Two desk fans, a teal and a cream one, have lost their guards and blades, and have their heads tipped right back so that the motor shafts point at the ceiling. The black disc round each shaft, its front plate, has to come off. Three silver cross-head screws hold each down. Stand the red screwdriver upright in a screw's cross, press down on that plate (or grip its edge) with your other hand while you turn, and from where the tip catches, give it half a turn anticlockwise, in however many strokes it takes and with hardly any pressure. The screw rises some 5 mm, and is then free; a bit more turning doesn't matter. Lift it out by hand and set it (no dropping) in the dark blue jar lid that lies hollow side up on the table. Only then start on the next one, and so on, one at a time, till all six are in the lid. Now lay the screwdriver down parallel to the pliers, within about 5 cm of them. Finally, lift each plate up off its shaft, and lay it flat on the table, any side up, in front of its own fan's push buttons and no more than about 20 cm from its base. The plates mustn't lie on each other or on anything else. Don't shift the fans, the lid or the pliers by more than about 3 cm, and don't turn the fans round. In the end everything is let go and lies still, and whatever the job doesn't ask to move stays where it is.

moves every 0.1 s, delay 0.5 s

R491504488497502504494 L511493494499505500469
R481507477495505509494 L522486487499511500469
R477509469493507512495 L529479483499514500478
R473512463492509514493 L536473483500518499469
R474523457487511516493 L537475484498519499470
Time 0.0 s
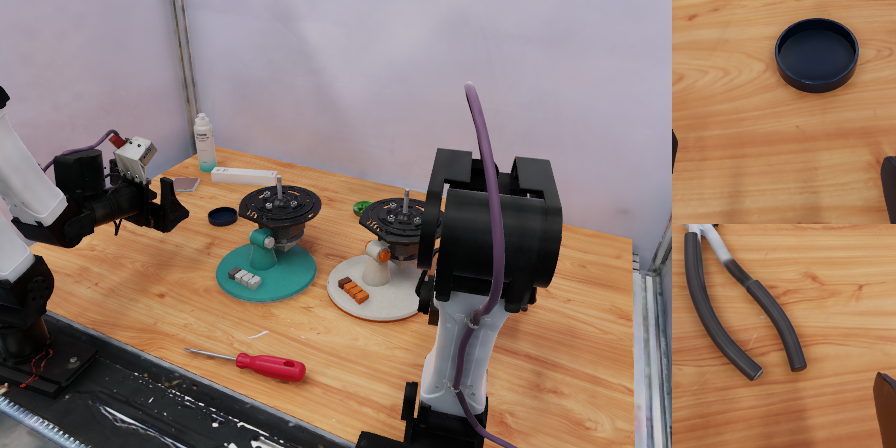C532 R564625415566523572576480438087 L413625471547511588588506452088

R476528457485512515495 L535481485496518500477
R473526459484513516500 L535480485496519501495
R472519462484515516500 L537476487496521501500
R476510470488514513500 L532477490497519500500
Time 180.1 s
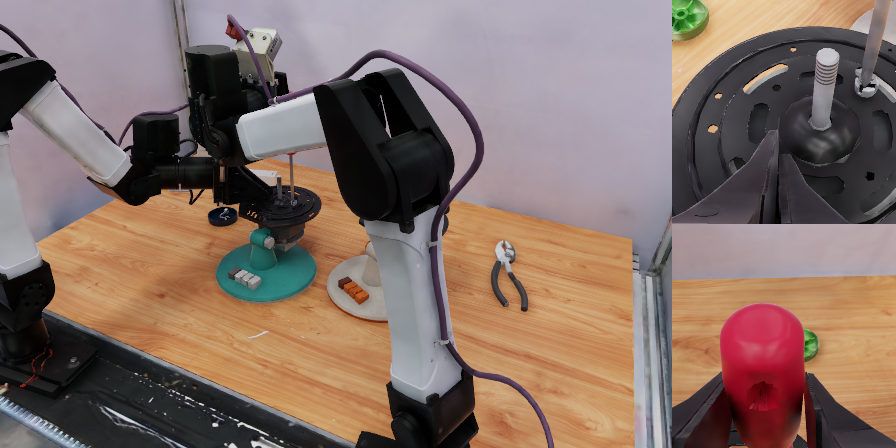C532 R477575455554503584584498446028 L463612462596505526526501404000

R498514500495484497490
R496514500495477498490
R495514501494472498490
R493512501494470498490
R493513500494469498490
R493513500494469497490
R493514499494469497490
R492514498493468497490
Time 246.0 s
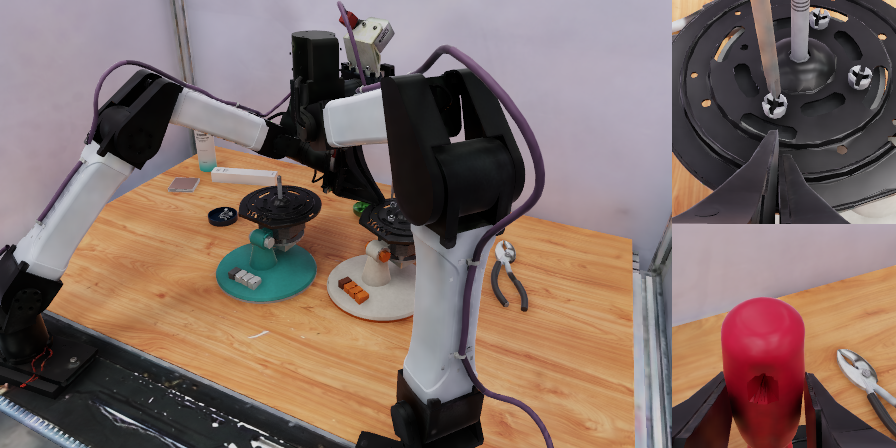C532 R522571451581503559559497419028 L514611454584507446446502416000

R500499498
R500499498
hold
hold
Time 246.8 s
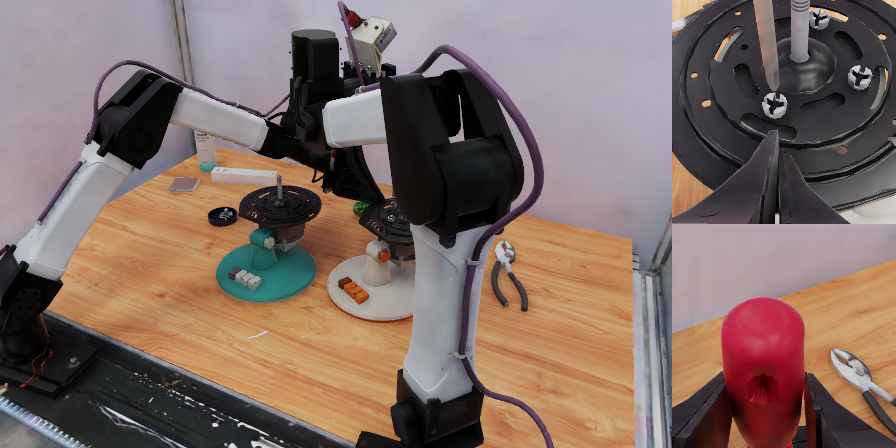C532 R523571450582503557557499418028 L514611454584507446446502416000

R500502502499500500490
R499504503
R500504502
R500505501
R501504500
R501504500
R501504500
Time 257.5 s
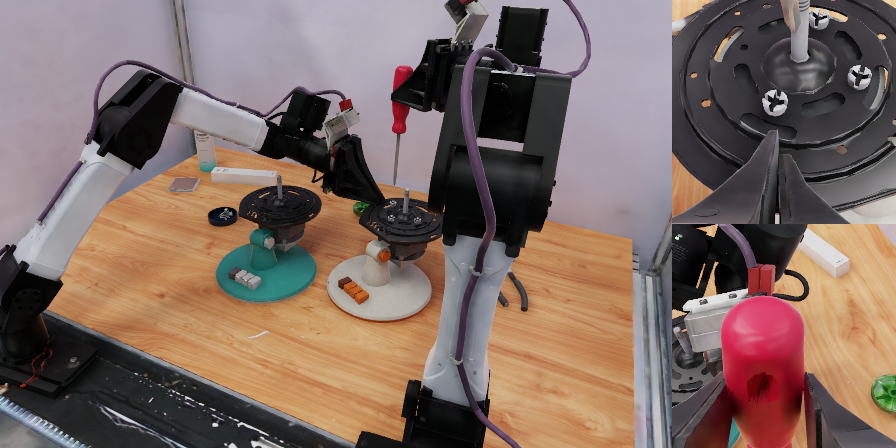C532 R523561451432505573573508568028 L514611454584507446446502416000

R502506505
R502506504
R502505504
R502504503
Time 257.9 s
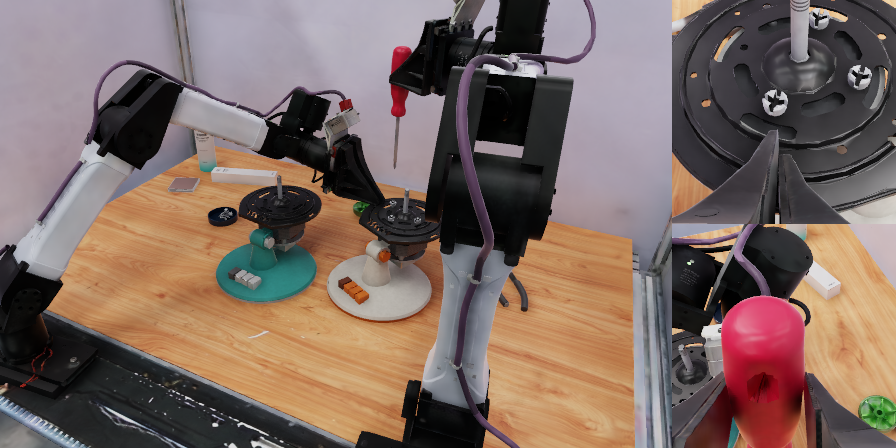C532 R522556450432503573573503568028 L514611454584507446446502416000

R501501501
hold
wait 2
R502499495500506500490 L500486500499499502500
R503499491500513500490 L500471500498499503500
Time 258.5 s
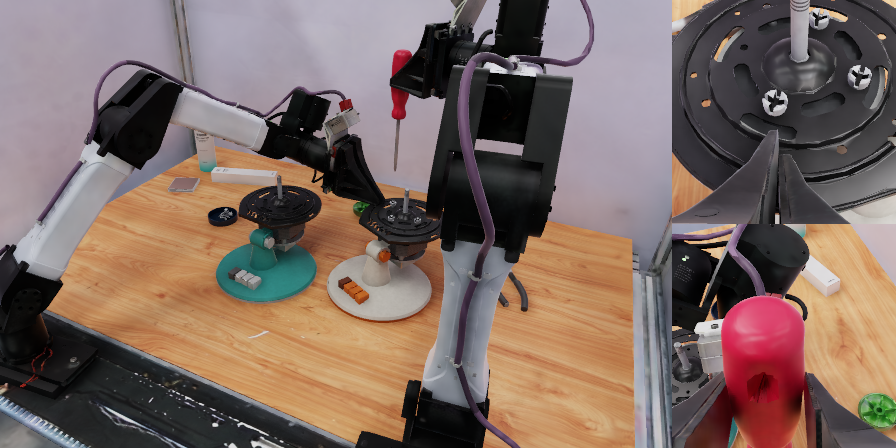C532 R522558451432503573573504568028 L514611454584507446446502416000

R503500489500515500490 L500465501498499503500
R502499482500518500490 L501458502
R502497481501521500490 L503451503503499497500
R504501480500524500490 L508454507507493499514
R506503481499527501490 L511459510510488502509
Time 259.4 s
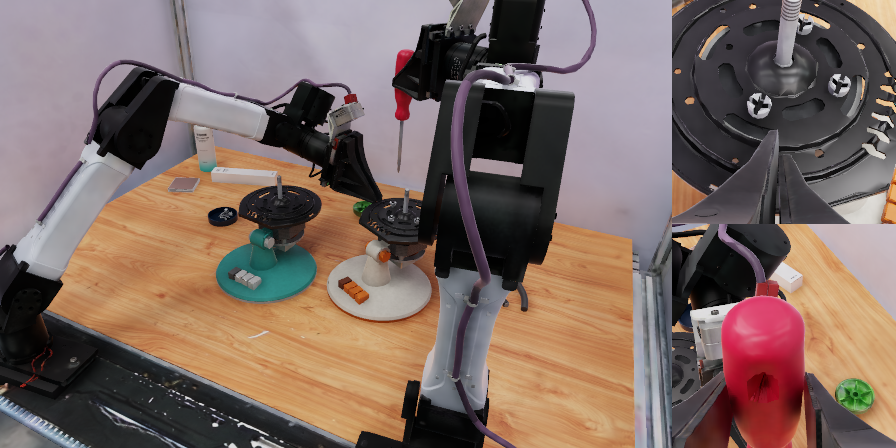C532 R523556445448502586586501552028 L513608453583511446447489416000

R516514482495531503490 L511455516516477507509
R517514482495531503490 L511455518518476507500
R518515481496531503490 L510455519518475507500
R520515481496532502490 L509456520518475507500
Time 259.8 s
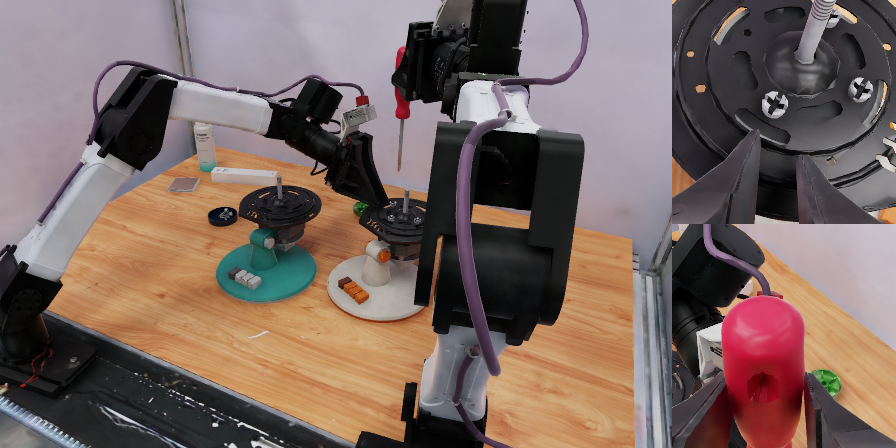C532 R522554439469500595595499531028 L516611454587525457459485410018

R519515486496525502490 L505455517516475508500
R517514491496518502490 L502455515514475508500
R516513495497512502490 L504456511512480504500
R511514496497507502490 L507460509510485499500
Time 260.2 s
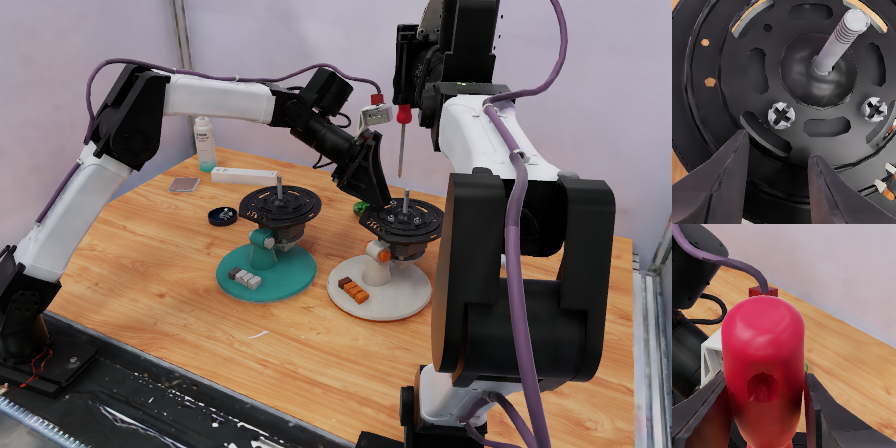C532 R522554434493500600600500507028 L517610453586542472476486404026

R506513496497504502490 L509464507509490495500
R503512497497502502490 L511465507508492493500
R502509497 L514463507508494491500
R501504498 L515464505507495490500
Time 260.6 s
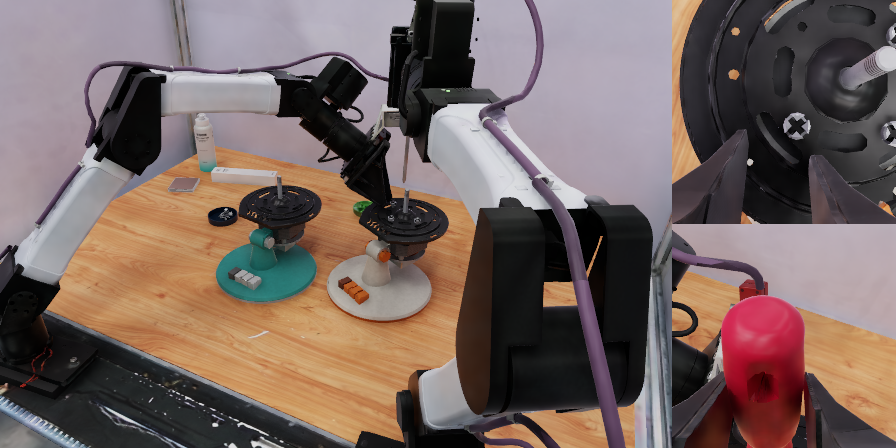C532 R525554431511501599599500489028 L518609452581558491494492400026

R500501498 L516464504507495490500
L515464505507496490500
L514464508508496489500
L513464510507496489500
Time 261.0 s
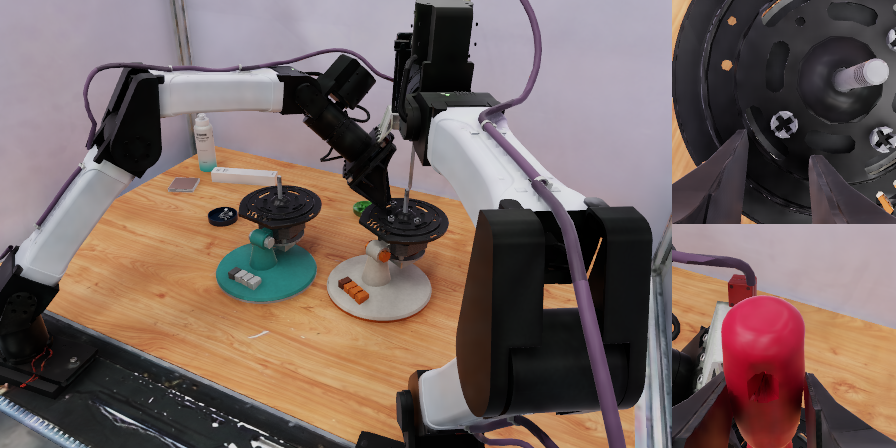C532 R526557431514504599599500486028 L517610451578562496500494400026

L513464512507496489500
L513463512507496489500
L513463512508496489500
L513463511507497489500
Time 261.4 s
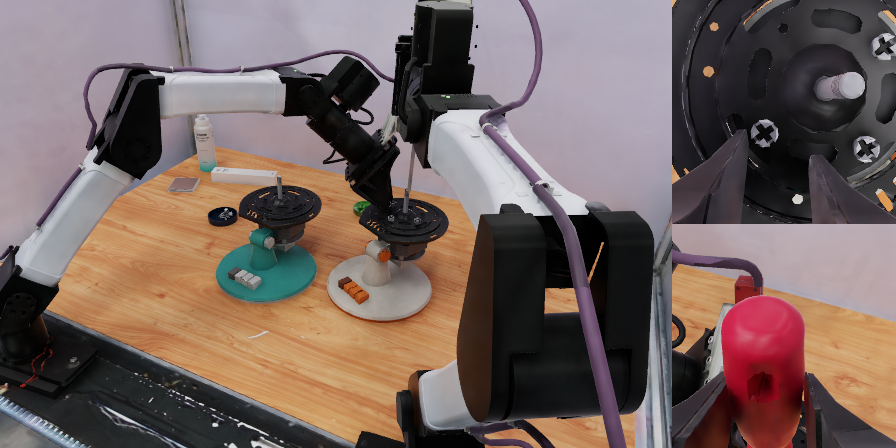C532 R526557430515504599599501485028 L518610449578562496500494400026

L512464510507498489500
L510467506506499490500
L506475503504500493500
L502481500502500496500
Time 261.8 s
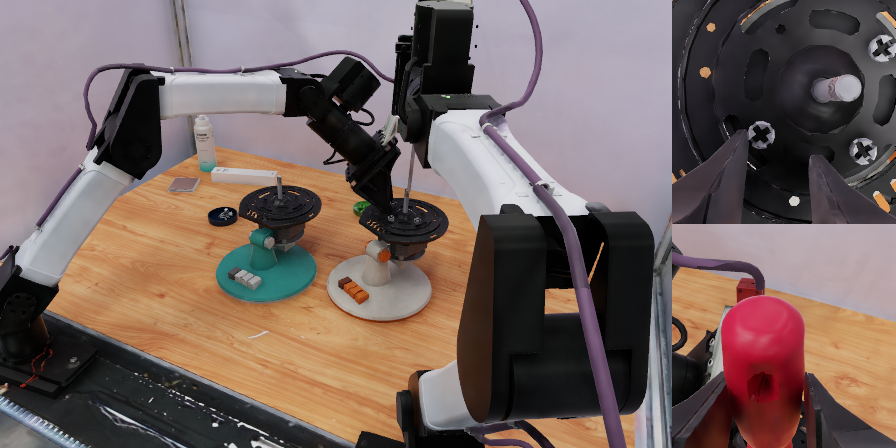C532 R526557430515504599599501485028 L518610449578563498502494400026

L500486499
L499492499
L498499498
L498503498
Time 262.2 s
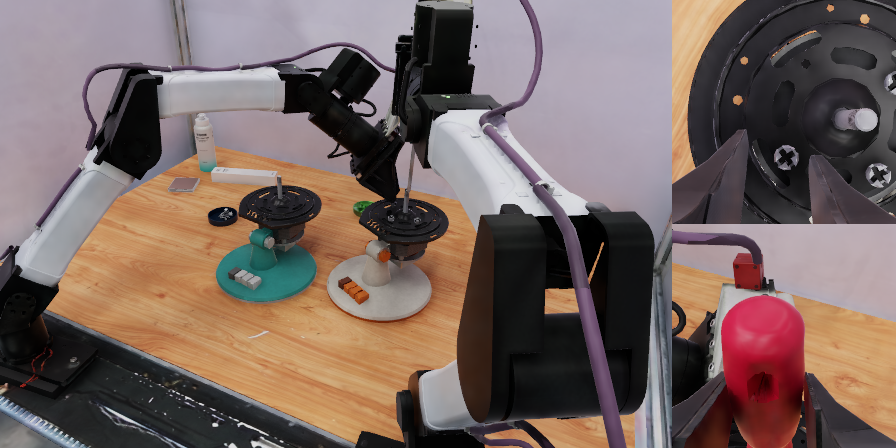C532 R526557430515504599599501485028 L521605452582557502504499400026

L498505498
L498505498
L498505498
L498505498
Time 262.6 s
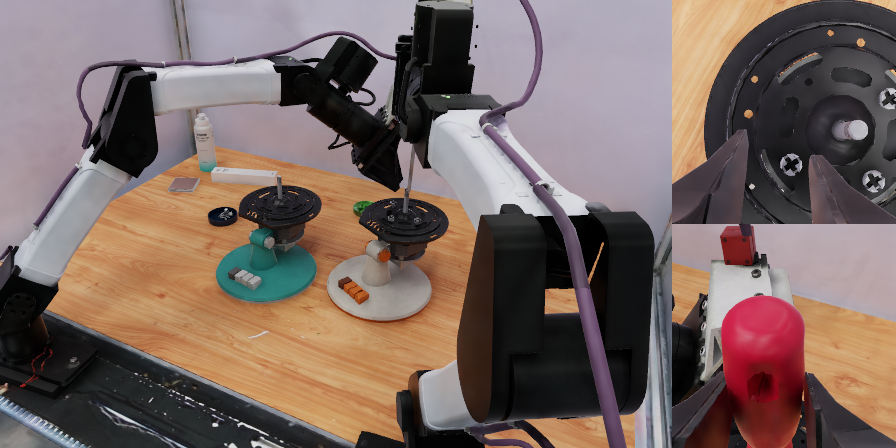C532 R526557430515504599599501485028 L522600452584554503504500400026

L498505499
L498505499
L499505499
L499505499
L499504499
L500504499
L500503499
L500503500
L502509498
L503515496
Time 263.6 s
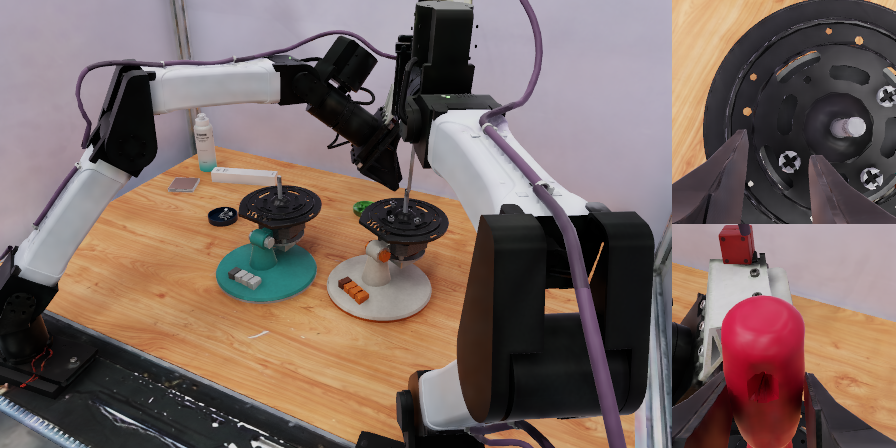C532 R526557430515504599599501485028 L521600452584555503504500400026

L504518495
L507513496
L508503499502500496500
L508499502503499495500
L506500504503499496500
L505499504503499496500
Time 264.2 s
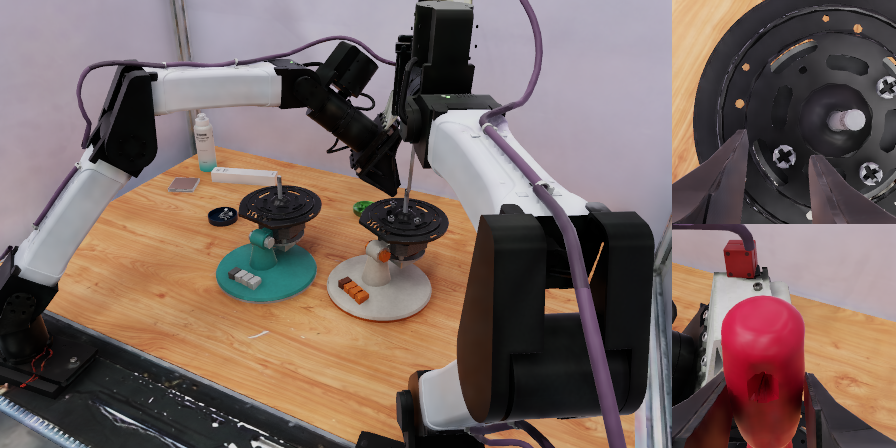C532 R526557430515504599599501485028 L521606450582558501503498400026

L505495504503499495500
L504497504502499496500
L504499504502499497500
L504499504502499497500
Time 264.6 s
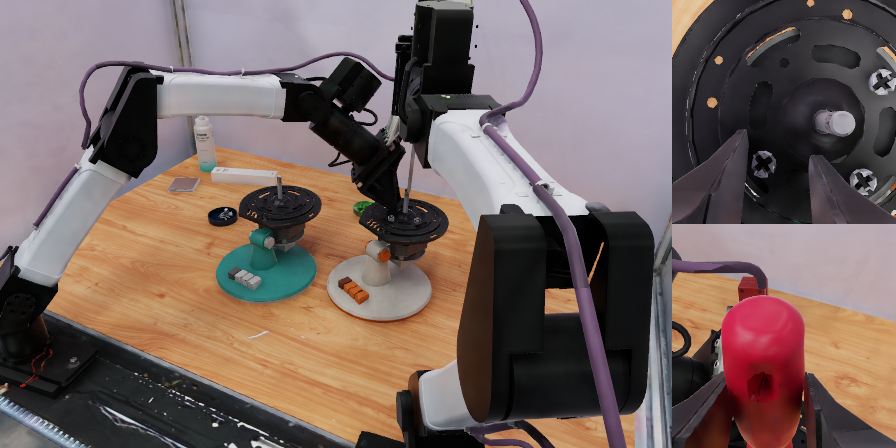C532 R526557430515504599599501485028 L521610449581558500502497400026

L504499503502499497500
L504499504502499498500
L504499504
L504499504
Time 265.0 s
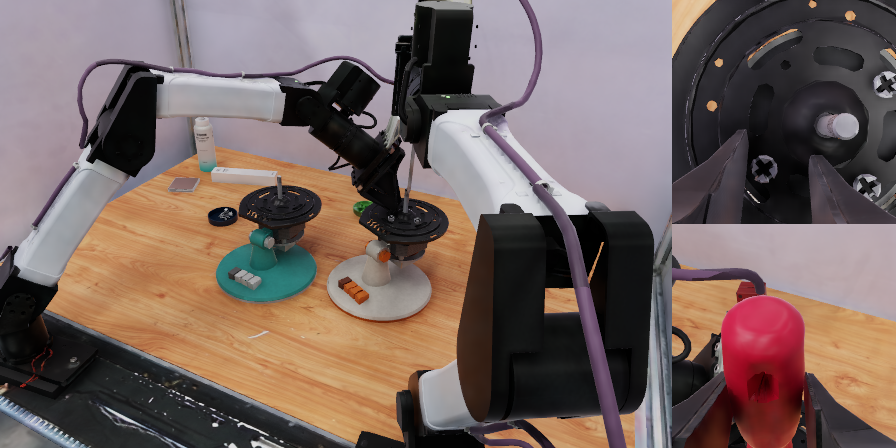C532 R526557430515504599599501485028 L522610449582557501502498400026

L504499504
L504499503
L504499504
L503499503
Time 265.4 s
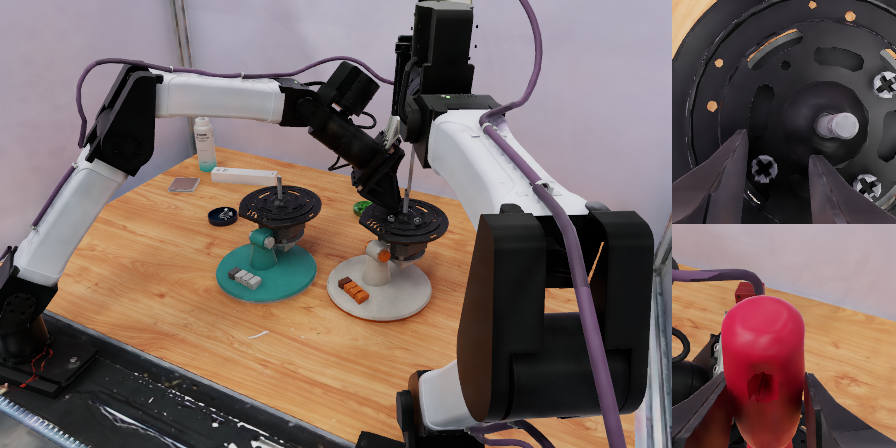C532 R526557430515504599599501485028 L522610449583556501502499400026

L501501502
L500502501
L500503500
L500503500
L500503500
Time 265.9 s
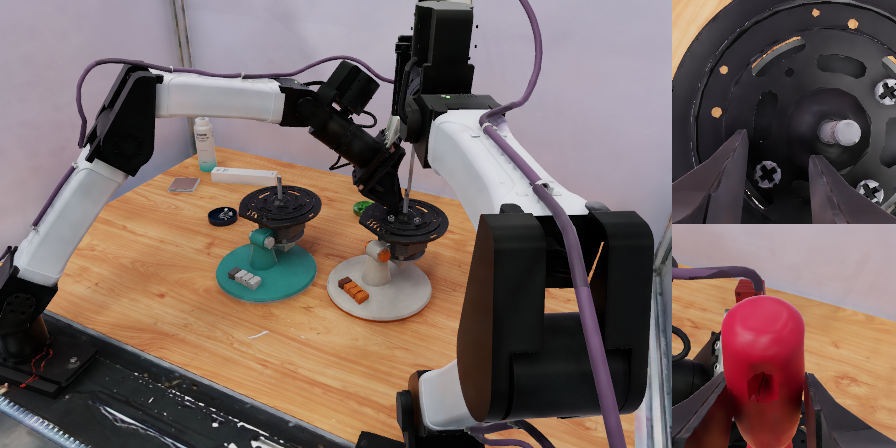C532 R526557430515504599599501485028 L522609449584555502503500400026

L500503499
L500503500
L500503500
L500502500
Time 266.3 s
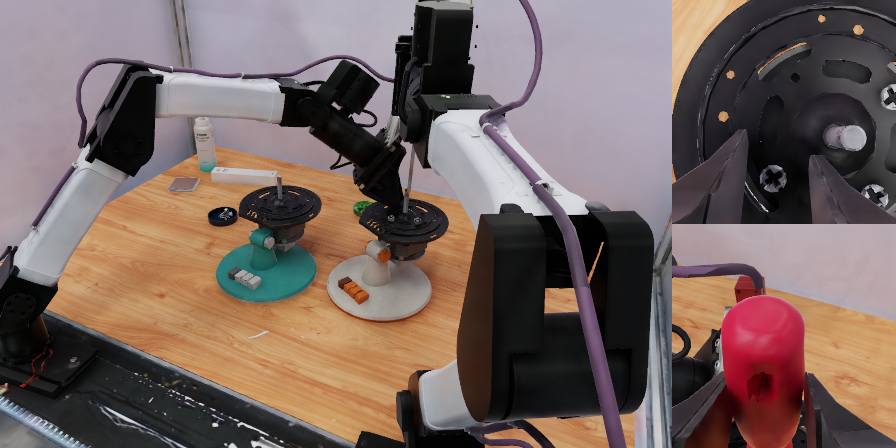C532 R526557430515504599599501485028 L523609450584555503503500400026

L500502500
L500502500
L500502500
L499502499
L499502499
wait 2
L499502501499500500481
L499502502499500500481
L499503502499500500486
L499503500
L500502500
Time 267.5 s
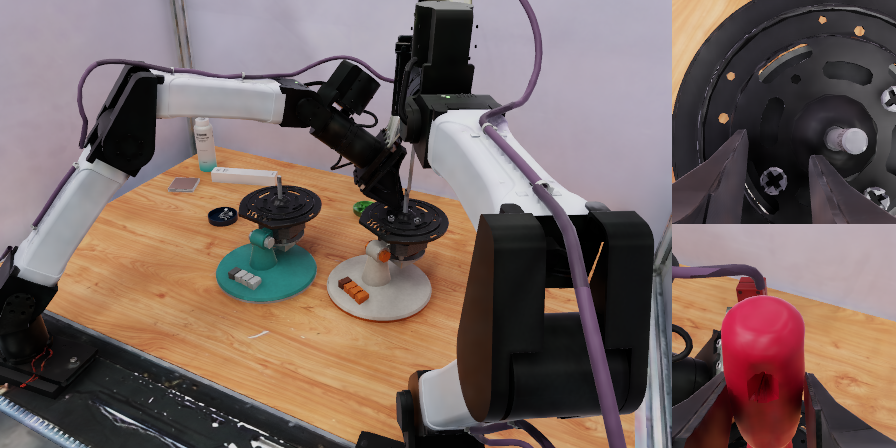C532 R526557430515504599599501485028 L523609450584555503503500400026

L499503500
L500500500
L500497500
L501494500500501499500
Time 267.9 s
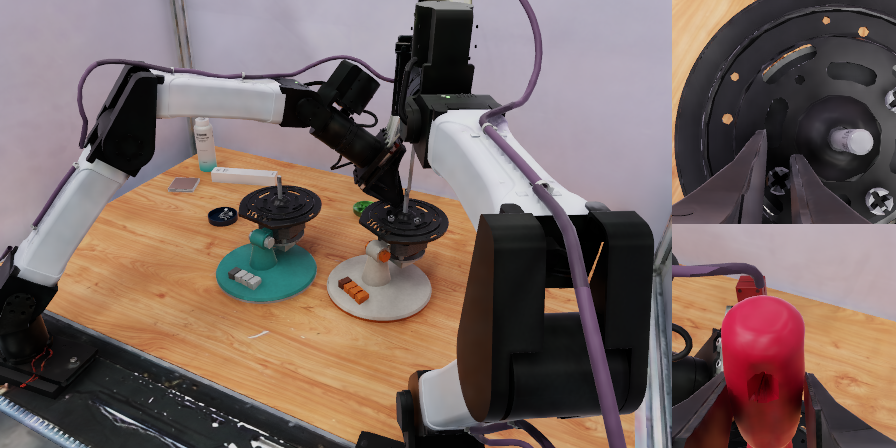C532 R526557430515504599599501485028 L523609450584555504504501400010

L502492499
L502489500
L502486500500501497500
L502486501501501497500
L502483500501501496500
L503480500501501496500
L503480500501501496500
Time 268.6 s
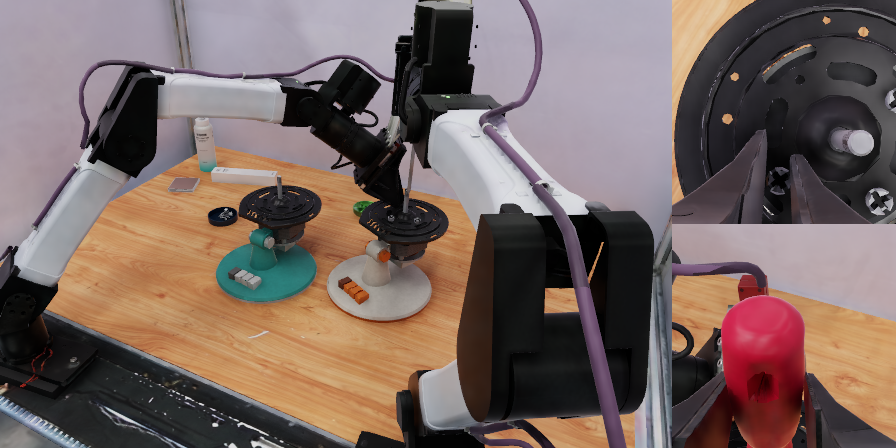C532 R526557430515504599599501485028 L523609450583555503504500400010

L503478501501501495500
L504477501502501495500
L503480501502501495500
L503481501502501495500
L503483502502501495500
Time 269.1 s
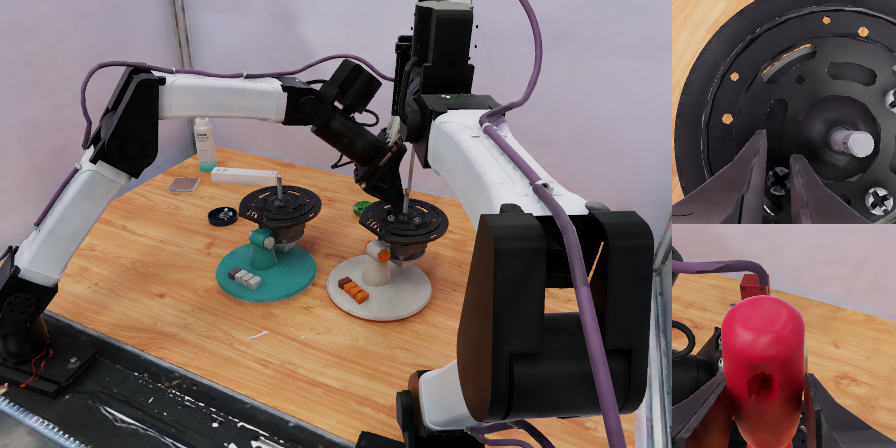C532 R526557430515504599599501485028 L523608450583556503504500400010

L503483501502501495500
L503483501502501495500
L503483501502501495500
L503483501502501495500
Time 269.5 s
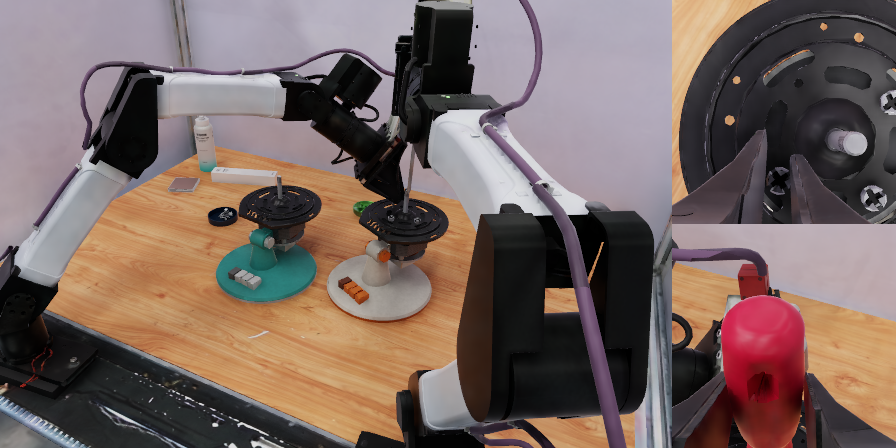C532 R526557430515504599599501485028 L523607450583555503504500400010

L503484500502501495500
L504484500502501496500
L504484500502501496500
L503484500502501496500
L503485501502501496500
L503485501502501496500
L503486501502501496500
L502491501501500497500
L498501500
L495514500498499505500
L494522500498499507500
L494522500498499507500
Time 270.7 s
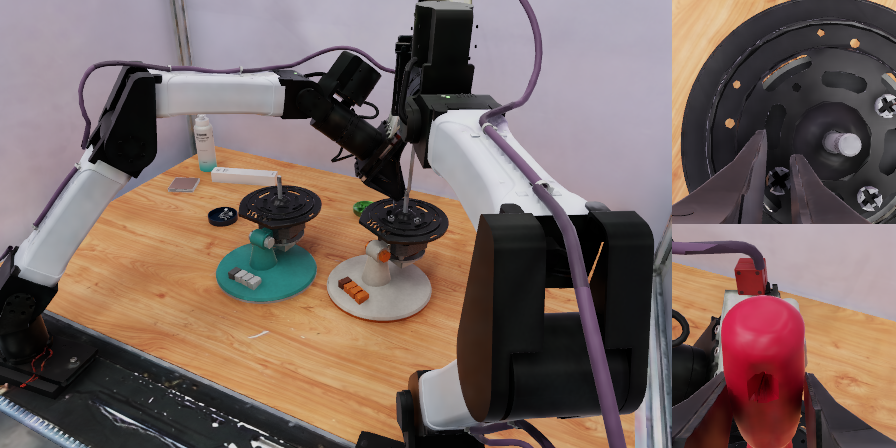C532 R526557430515504599599501485028 L525603450586551503502501400010

L495522499498499507500
L495520500498499506500
L497518501498499505500
L498516502499499504500
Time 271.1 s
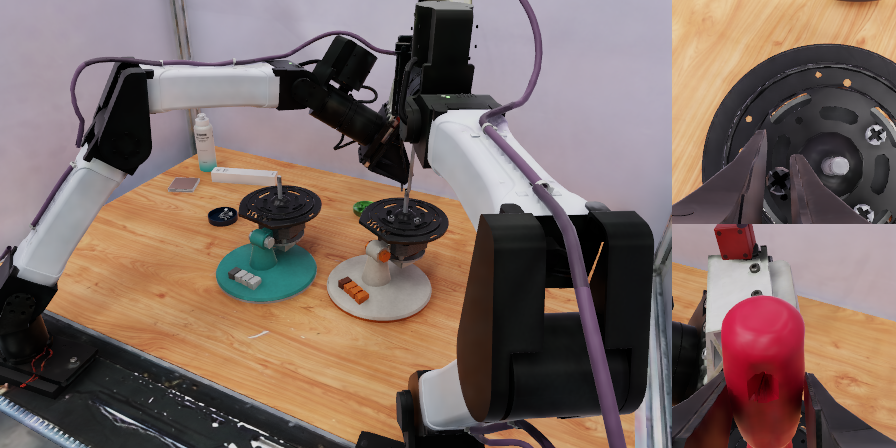C532 R526557430515504599599501485028 L525598450589546503502503400010

L499515502499499503500
L500511501
L500506501
L500502500
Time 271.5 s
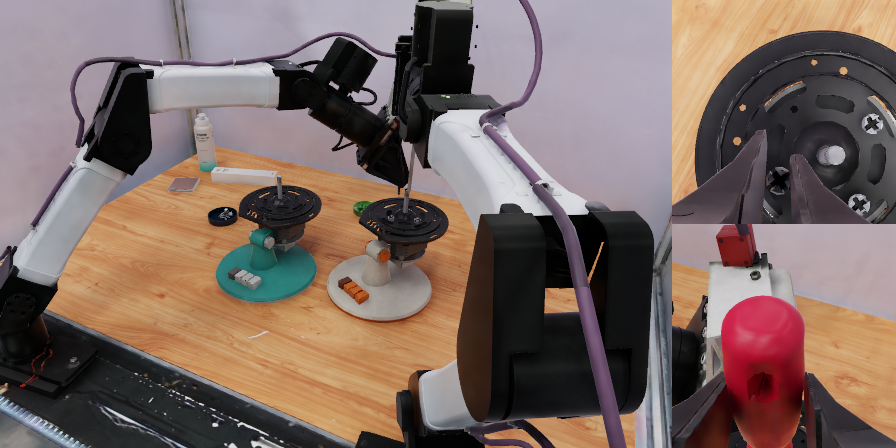C532 R526557430515504599599501485028 L524599450587549502502501400010

hold
hold
hold
hold
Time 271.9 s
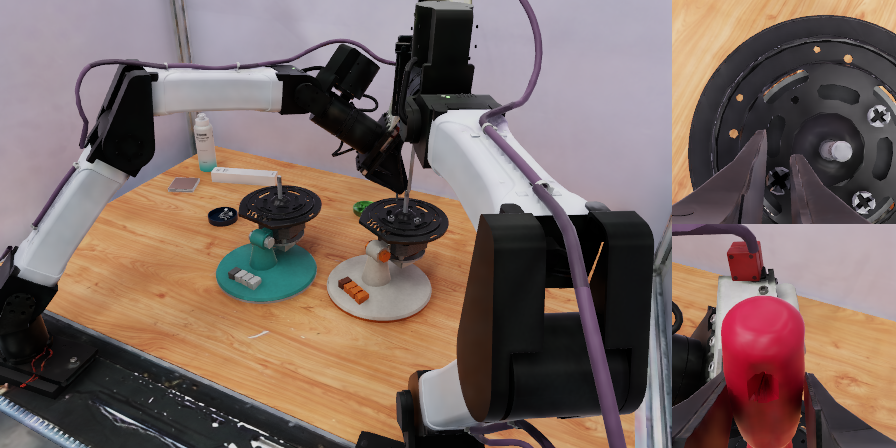C532 R526557430515504599599501485028 L524602450586551503503501400010

L501498500
L501498500
L501498500
L501489500500500501500
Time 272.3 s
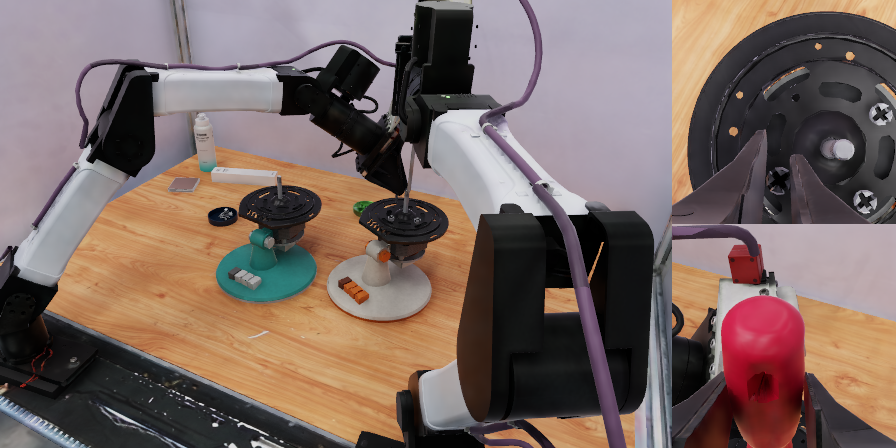C532 R526557430515504599599501485028 L524603450585552503503501400010

L501480501499500503500
R499500503500507500490 L501466501499500500500
R498500505500515500490 L498460500499499497500
R498500506500519500490 L479473501498499500500
R502496506502521500490 L465481505497500503500
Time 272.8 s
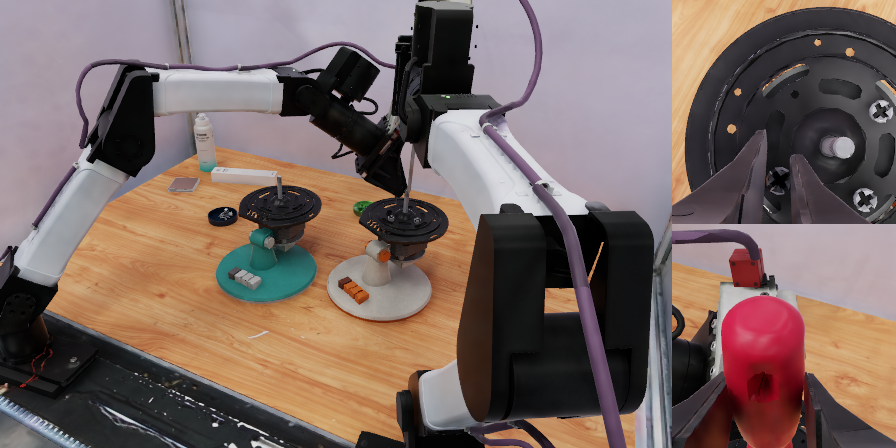C532 R526557430515504599599501485028 L524603450585552503503500400010

R510487504505523500490 L453479511498499503500
R512481502507524501490 L447470516499500502500
R510480502507524501490 L447464516501501500500
R509482502506523501490 L450465512501502499500
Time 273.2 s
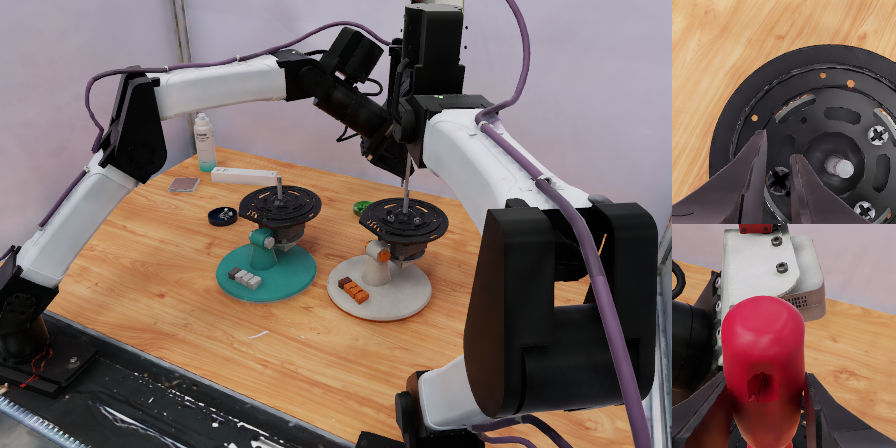C532 R522561432519508598598500481028 L526596451586551503503501400010

R508484501506523501490 L451476509500503501500
R508486501505523501490 L451485508500504503500
R507487500505522501490 L453488509500504503500
R506488500505522501490 L452493510499504504500
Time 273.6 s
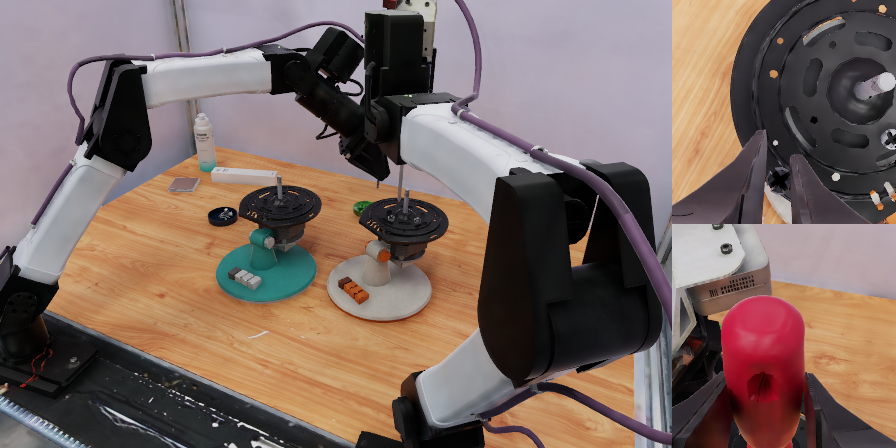C532 R522561434536508593593498464028 L513596458582556505507499400010

R506489499504521501490 L453494510499503504500
R504490498503521501490 L454495510499503504500
R504491498503521501490 L454497510500503505500
R503492497503521501490 L454498509500504505500
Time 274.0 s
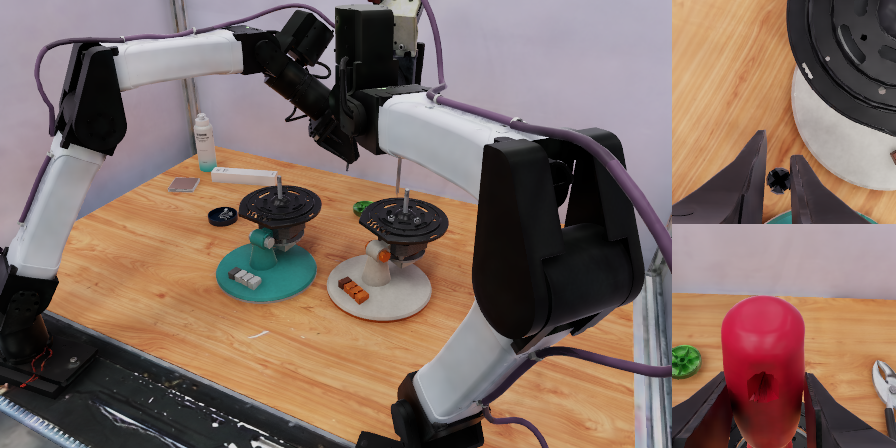C532 R521560436552506585586497448028 L500594464580559506508500400010

R503495497502521501490 L454498509499504505500
R502495497501520501490 L454498509499504504500
R501495497501520500490 L454499509499504504500
R501496497501520500490 L455500508499504504500
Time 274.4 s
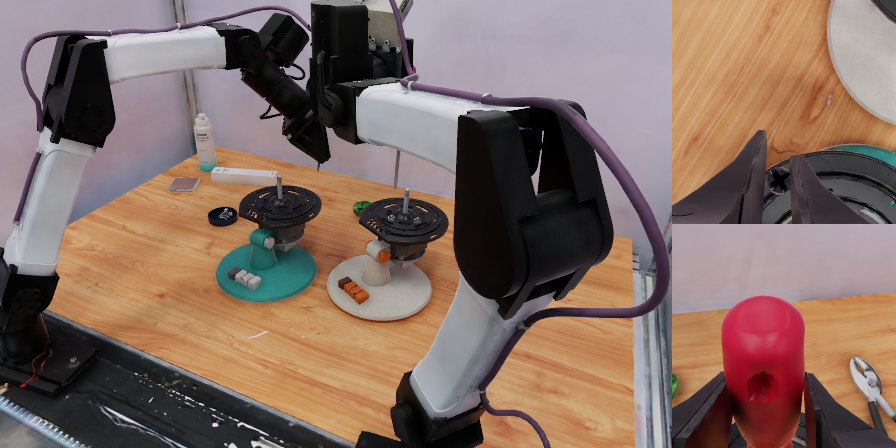C532 R521559438566504575575498434028 L487598471576565507510499401010

R501499495501515500490 L455500507499504504500
R501499494500510500490 L456500507499503504500
R502498493500506500490 L456501507498503505500
R501497493499504500490 L457504507498503505500
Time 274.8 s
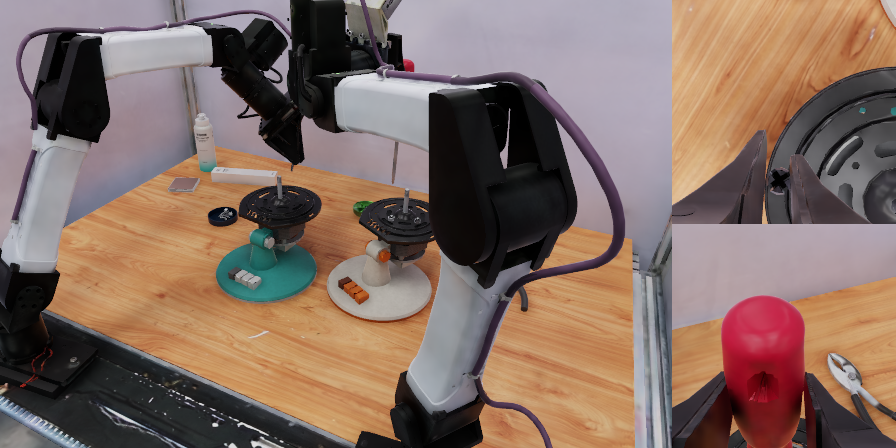C532 R520558440578503563563499422028 L475602478571570508511500401010

R500497495 L459507508498503505500
R499498496 L463510507497503505500
R499501497 L465519507497503506500
R499503498 L466528506496503508500
